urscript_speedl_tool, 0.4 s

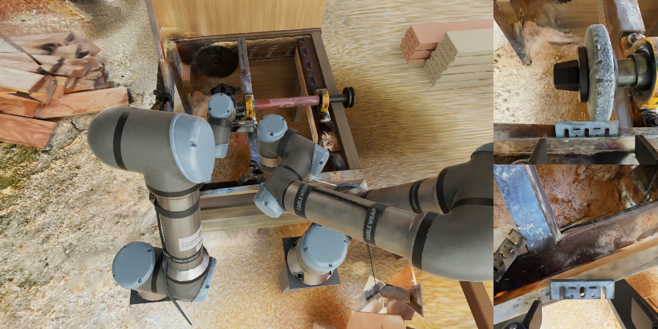R 67 922 422, 5 100 -4, 97 -6 -25, 83. L -93 950 715, 0 87 50, 100 -3 6, 82. Camera 1011, -2 88 47, 100 2 0

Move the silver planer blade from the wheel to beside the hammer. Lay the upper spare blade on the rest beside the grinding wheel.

speedl(in_tool([0.000, -0.001, 0.018, 0.00, 0.00, 0.00]), a=5) # right
rq_move(15) # right
speedl(in_tool([0.002, -0.001, 0.011, 0.00, 0.00, 0.00]), a=5) # left
rq_move(15) # left
